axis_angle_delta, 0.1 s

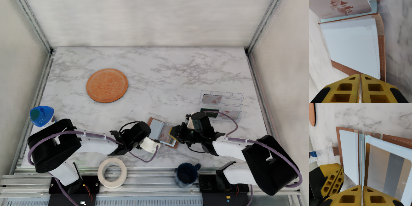R 211 -94 35, 33 72 -60, -23 -56 -80, 0. L 226 18 18, 57 -36 -74, -60 43 -68, 0. Camera -164 -6 944, 51 -2 -86, -1 -100 1

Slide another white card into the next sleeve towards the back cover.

right position: 0.3 0.3 0.5; rotation: 0.82 -0.57 -0.03 1.7; gripper: 0.0
left position: -0.3 0.2 -1.4; rotation: 0.78 0.60 -0.17 2.5; gripper: 0.0
